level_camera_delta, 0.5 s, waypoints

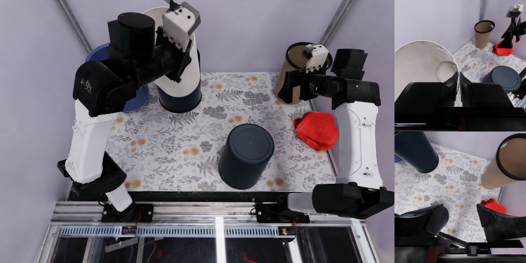R 321 534 478, -29 59 75, 94 2 34, 90. L -32 348 425, 57 26 78, 75 23 -63, 5. Camera 858, -2 86 51, 100 2 0

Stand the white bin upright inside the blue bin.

R500500500500500500501 L433453526521489498495
